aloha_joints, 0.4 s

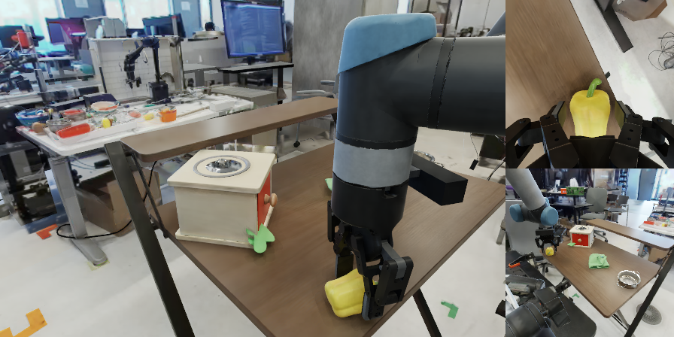R joints -166 -50 114 -154 -90 -226, 498 262 28, 0 0 -100, -87 50 0, 58. Camera 354 556 322, 69 -61 -39, -68 -73 -4
[-2.898, -0.877, 1.986, -2.679, -1.568, -3.947, 0.69]

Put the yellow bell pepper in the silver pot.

[-2.899, -0.900, 1.988, -2.658, -1.568, -3.948, 0.00]
